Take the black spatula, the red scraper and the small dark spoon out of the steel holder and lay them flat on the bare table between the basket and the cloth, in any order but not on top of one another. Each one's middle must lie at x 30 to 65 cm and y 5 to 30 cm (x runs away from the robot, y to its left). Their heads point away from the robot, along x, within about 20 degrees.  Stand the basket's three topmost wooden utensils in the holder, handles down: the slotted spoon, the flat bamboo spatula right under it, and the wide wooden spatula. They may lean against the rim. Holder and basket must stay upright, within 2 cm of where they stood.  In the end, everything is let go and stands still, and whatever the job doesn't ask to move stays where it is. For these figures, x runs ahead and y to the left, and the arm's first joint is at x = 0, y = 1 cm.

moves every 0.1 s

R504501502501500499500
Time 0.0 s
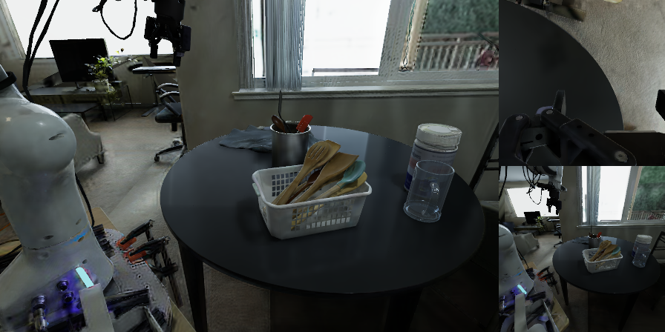C527 R439525453475597495419481555088e397455352

R508503505502499498500
R518506510505499497500
R527509514507498495500
R536512517509496494500
R542514518510496493500
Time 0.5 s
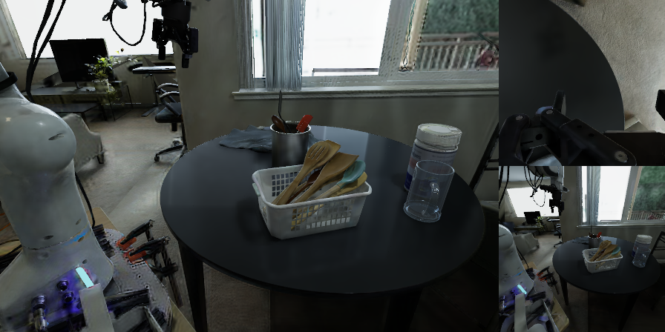C527 R445527458478598502417480553088e398455353

R545514519511495492500
R546514519511495492500
R546514519511495491500
R545514519511495491500
R545514519510495491500
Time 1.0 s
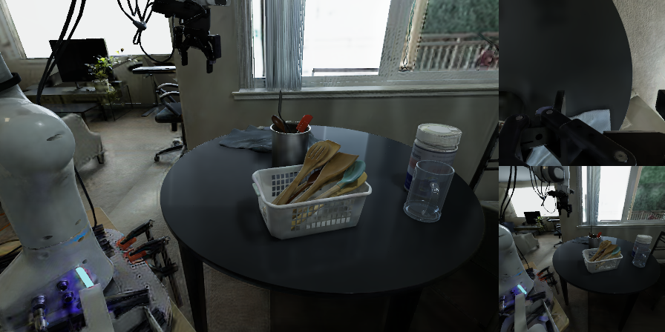C527 R461532466487598516414481547088e401455356

R544514520510495491500
R545514520510495491500
R544514521511495492500
R544513521511495492490
R543513522512495493490
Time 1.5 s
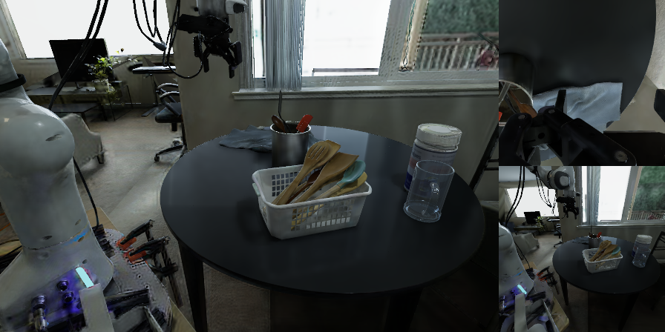C527 R476537473497596528410485541081e406455360

R543513523512495493479
R543513523512496493487
R543513523511496493475
R543513524511496493485
R543512524511495493473
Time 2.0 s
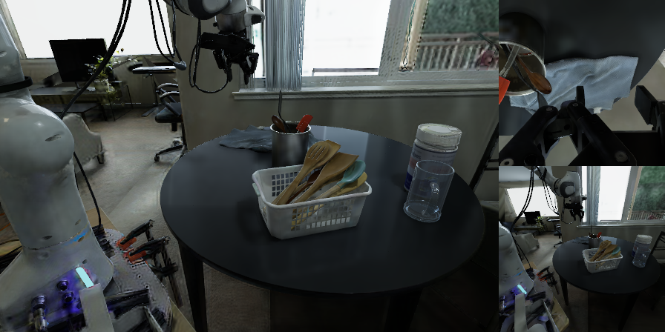C527 R491543481503591541407488535052e412456367

R544511526511495493483
R546510527511496493486
R547510527511496493493
R547511528511496492500
R547511527511496492500
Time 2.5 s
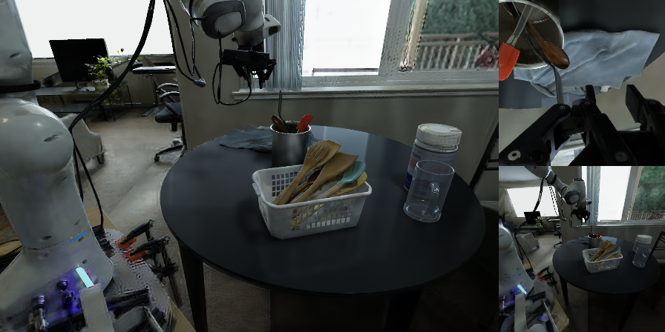C527 R505548489508585553405491530036e419459375

R536507522508497494500
R533506520507497495500
R530503519506497495500
R529502519507497495500
R524502516506498495500
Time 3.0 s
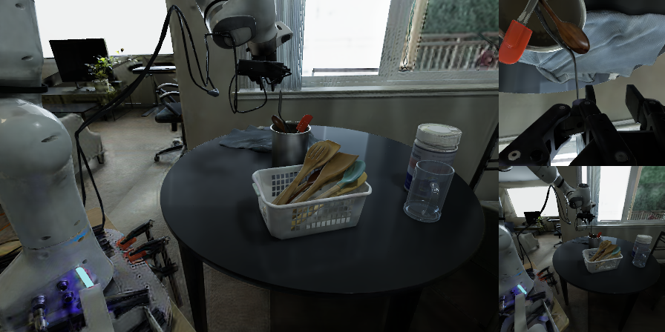C527 R514551494511580559404493527036e425462381

R521502515505498496500
R519501514504498496500
R517500513504498496500
R517499512504499496500
R516499511504499497500
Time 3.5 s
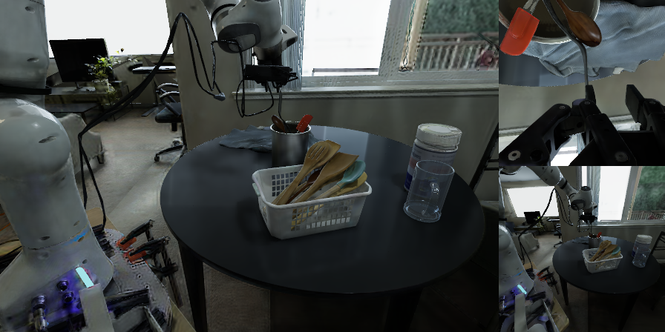C527 R518553497512578561403495525036e429464384

R516499510504499497500
R516500510504499497500
R513499509503499497500
R511498507503499497500
R508497507502499498500
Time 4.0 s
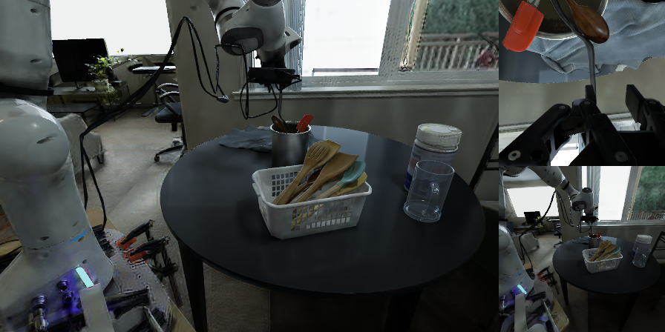C527 R521554498512577563403495525036e430466385

R507496506502499498500
R507496505
R507497504
R506498504
R504499503
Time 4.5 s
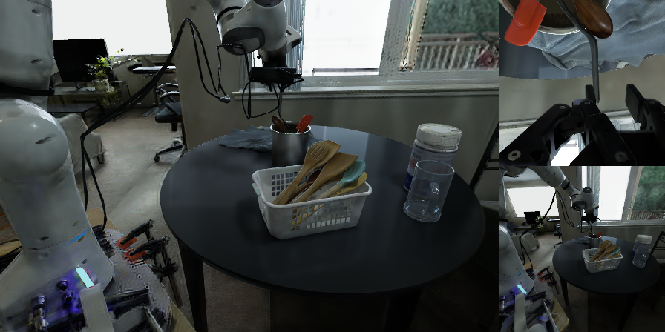C527 R522553499513576564403496524036e431466385

R502499502
hold
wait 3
R501504502
R502508505
R504516512
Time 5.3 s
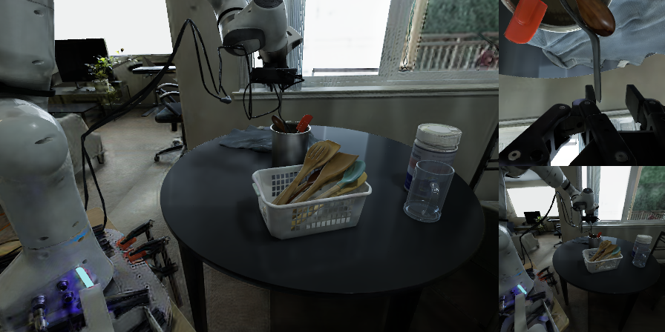C527 R523554500513575564403497524036e432467387

R507523518
R508526522501501500500
R508526522
R507520518
R506515516
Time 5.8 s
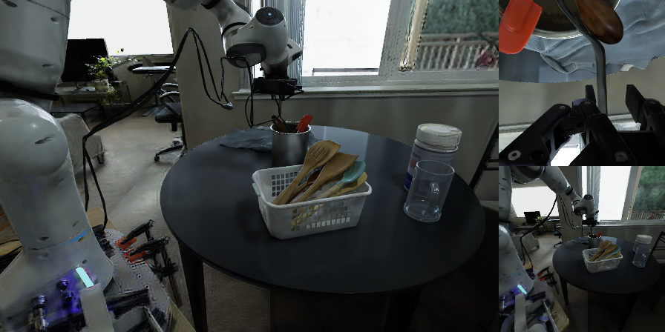C527 R524563506513575565403496525036e437472392

R506510514
R505508512
R503506510
R502506509
R502506509
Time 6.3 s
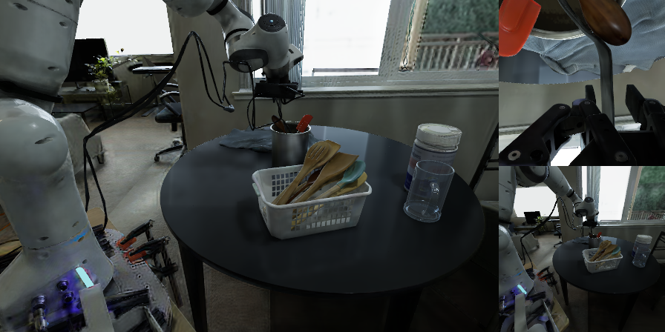C527 R526566509513575565403496525036e439475395

R501506509
R501506508
R501505507
R501503506
R500501505
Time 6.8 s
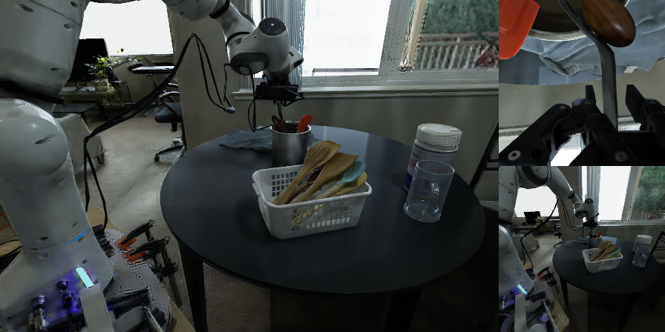C527 R526568511513575565403496525036e440476396

R500500504
R499500503
R499500503
R499500502
hold
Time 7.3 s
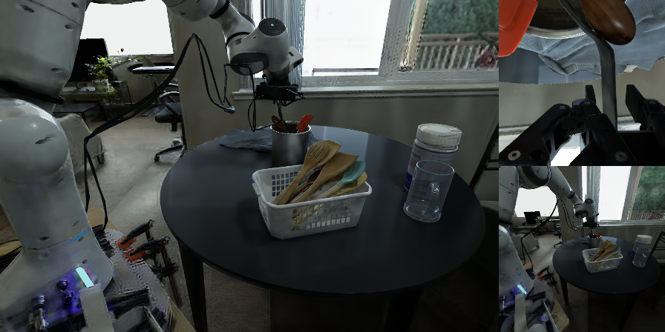C527 R526568512514575565403496525036e440477396

hold
R501500499499500500464
R501500499499500500464
R501500499500500500468
R500500499500500500478
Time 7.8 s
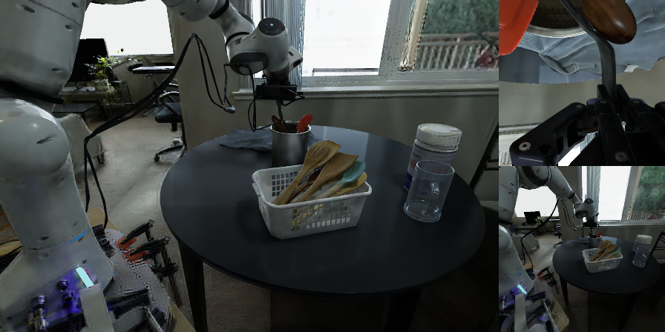C527 R526568512514575565403497525008e440477397

R499500499500500501488
hold
hold
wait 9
R498496501
R498491503
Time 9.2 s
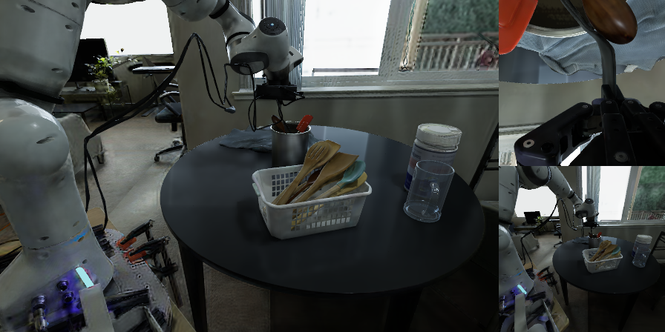C527 R526568512513575565403496524004e440477397

R496481506501500501497
R496471508502500501497
R495463510
R495459510
R494457509
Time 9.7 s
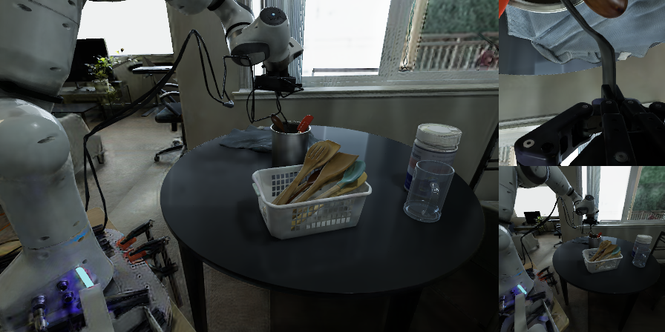C527 R525559516511573567403493524004e439475396

R493457508499501499497
R493457507
R493458505497501499497
R492456502493501499497
R491454499491502498497
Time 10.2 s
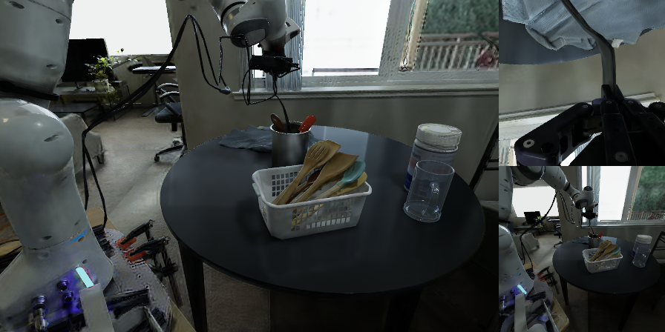C527 R522545518510576565403492524004e435472394

R489454493487502498497
R488456488485502498497
R490465483484503499497
R492472481485503500497
R496482484488503500497
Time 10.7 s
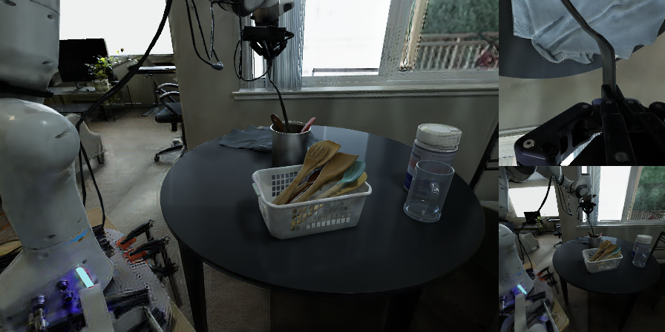C527 R517533514510586550404495527004e430469393

R498489488491503499497
R501493493495502498497
R502495497497502498497
R502495498498501497497
R502494499499501497497
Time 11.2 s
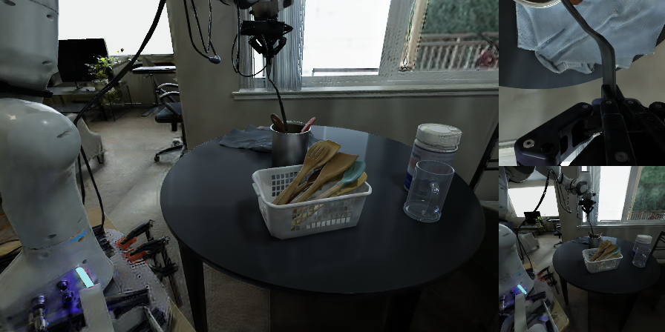C527 R516532512509589546404495528004e430469392

R502494500499501497497
R502494500499501497497
R502494500
R501495500
R501497500
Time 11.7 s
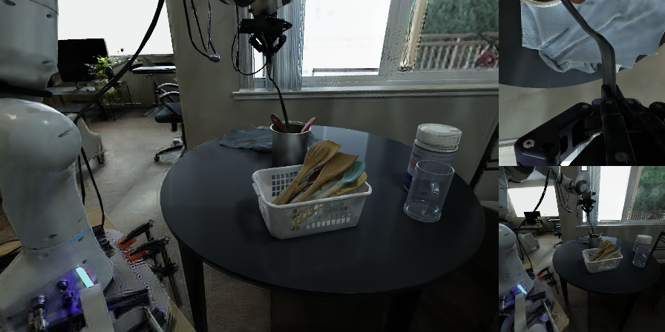C527 R516531512511589544404498529004e430469392

hold
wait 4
R498504498499501502497
R496507495499502504497
R492515490497504509497
R488522484495505513497
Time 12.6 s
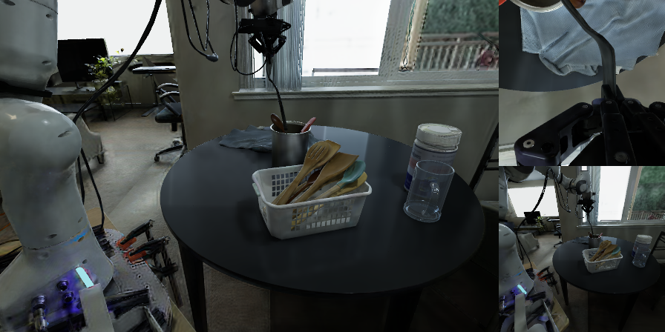C527 R516532510510590543405495532004e430469392

R484529479494506518497
R482533477494508522497
R481536476494509524497
R481538476494509524497
R480539478495509524497
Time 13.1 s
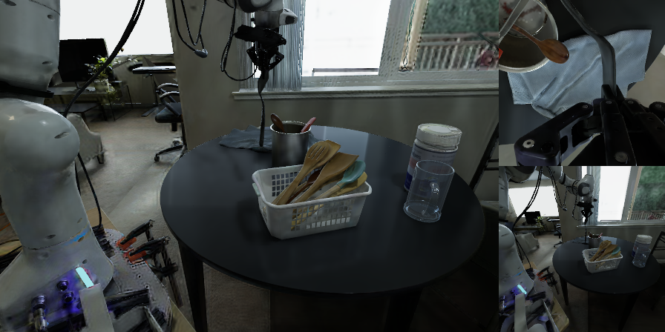C527 R510544500491594533413477543004e432469392

R479539479495509524497
R479539479495509523497
R479538480495509523497
R479538480496508522497
R479537481496508522497
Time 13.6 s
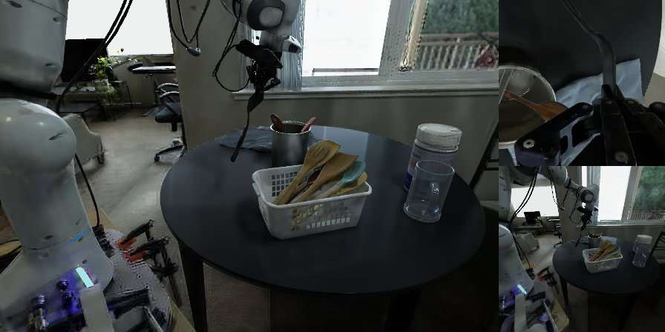C527 R503559491471592527426461555004e435472393

R479537481496508521497
R479537482497508521497
R479537483497508521497
R479537483497508520497
R479537484497508519497
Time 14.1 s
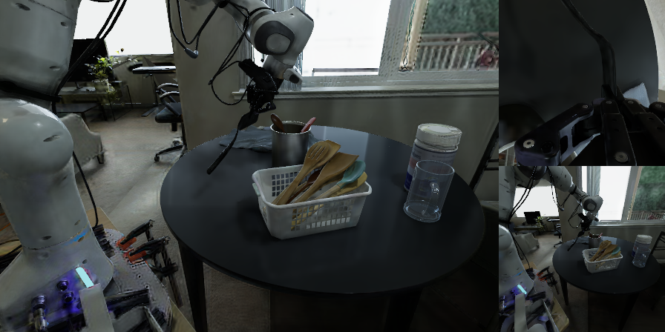C527 R497574482454586524442451565004e440475394

R479536485497508519497
R479536486498508519497
R480536486498507518497
R481537487499507517497
R482537488499507516497
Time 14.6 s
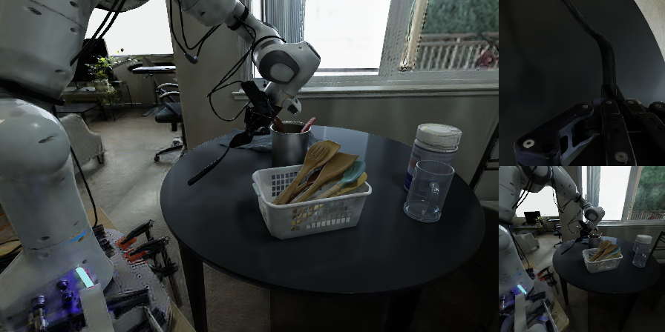C527 R491589473441578523457446572004e445479396

R483538490500506515497
R484537492500506514497
R488525497501504511497
R490523500502503509497
R491520502503502507497
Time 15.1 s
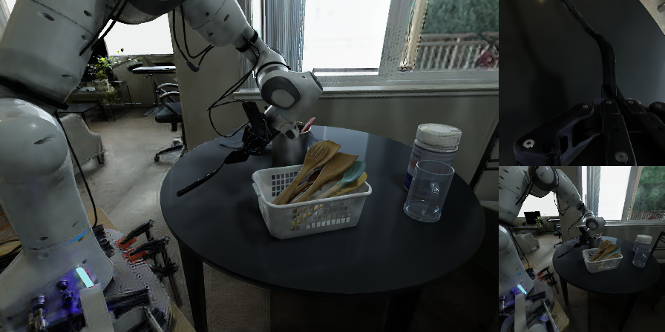C527 R487603468435572522466446577004e449485398

R492516504504502506497
R494516504505502505497
R496515505505502504497
R497514505505501504497
R498512506506501503497
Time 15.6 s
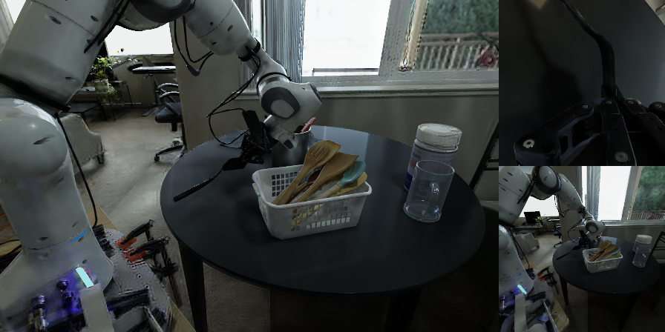C527 R486608467432570522469446578004e451487399

R499511508506501502497
R500510509506501502497
R500510509506501502497
R500509509506501502497
R501508509506501502497
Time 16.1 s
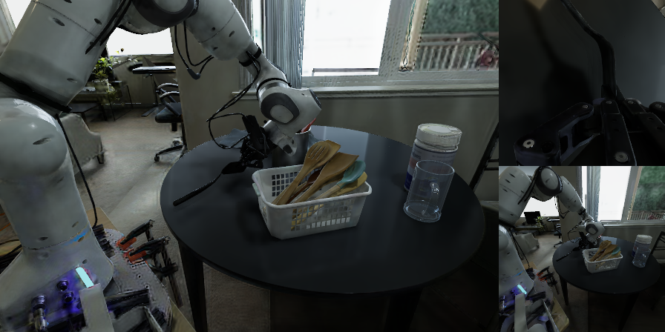C527 R485612466432570522469446578004e452489400

R501508510506502502497
R501505510506502501497
R501504510506501501497
R501502509505501502497
R501501509505501502497
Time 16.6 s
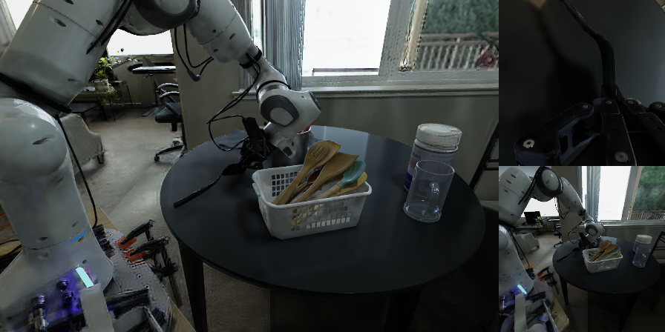C527 R485613467432570522469446578004e453490400

R501501509505501502497
R501501509505501502497
R501501508505501501540
R502501505503501501540
R502501503502500500540
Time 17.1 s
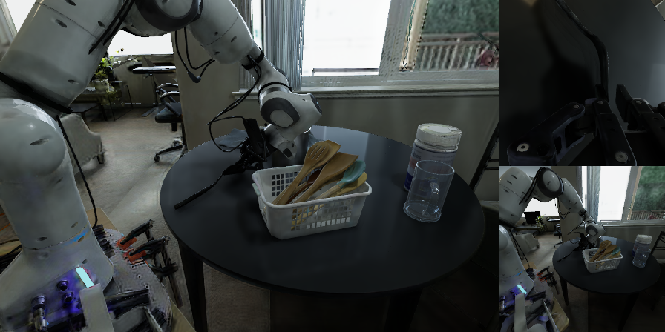C527 R485613468431568526471442576021e454491400

R501501502501500500540
R500500501500500500536
R499500501500500500527
R499500500500500500518
R499500499500500500509
